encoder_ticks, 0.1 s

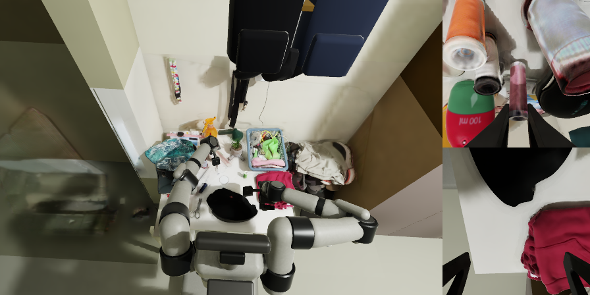R joints -55 72 -75 -142 -6 58 -58, 301 -181 148, -1 0 -100, 100 -2 -1, 89. L joints -50 -2 -36 -37 -94 -30 -62, 631 116 73, 34 35 -87, -47 87 17, 17. Camera -140 40 1215, 57 -1 -82, 2 -100 3
1425,2871,1199,438,1980,2713,1390,89,1474,2031,1636,1625,982,1708,1342,17

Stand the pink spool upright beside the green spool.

1425,2871,1199,438,1980,2713,1390,89,1481,2032,1645,1623,965,1712,1350,3
